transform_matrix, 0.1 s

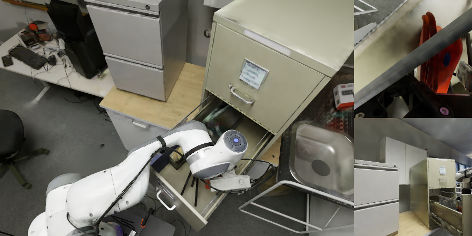R 420 -379 268, 8 5 -100, -51 86 0, 54. Camera 97 -355 1103, 51 24 -83, 42 -91 0
matrix: -0.858 -0.507 0.076 0.420 -0.505 0.862 0.046 -0.379 -0.089 0.001 -0.996 0.268; gripper: 0.054

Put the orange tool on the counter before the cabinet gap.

matrix: -0.860 -0.503 0.083 0.418 -0.501 0.864 0.049 -0.378 -0.096 0.001 -0.995 0.260
